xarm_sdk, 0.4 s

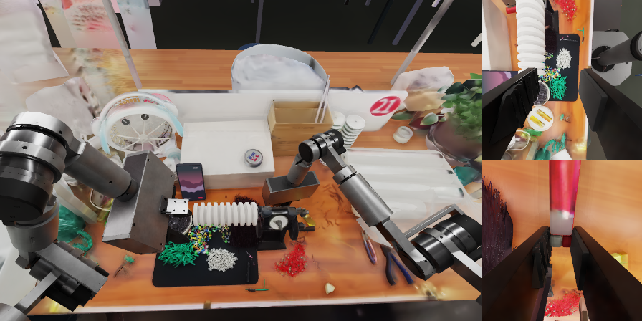R 491 -113 29, -1 4 -100, 20 -98 -5, 20. L 350 147 273, -1 -32 -95, -100 0 0, 44. Camera 186 50 749, 56 -5 -83, -3 -100 3
right.set_servo_cartesian([491.1, -112.9, 29.4, -177.3, 0.3, 11.4])
right.set_gripper_position(239)
left.set_servo_cartesian([349.8, 147.3, 273.4, 179.8, -18.8, -90.2])
left.set_gripper_position(520)

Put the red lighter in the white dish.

right.set_servo_cartesian([492.4, -154.9, 118.7, -177.3, 0.1, 11.1])
right.set_gripper_position(87)
left.set_servo_cartesian([349.8, 147.2, 273.5, 179.8, -18.8, -90.2])
left.set_gripper_position(515)
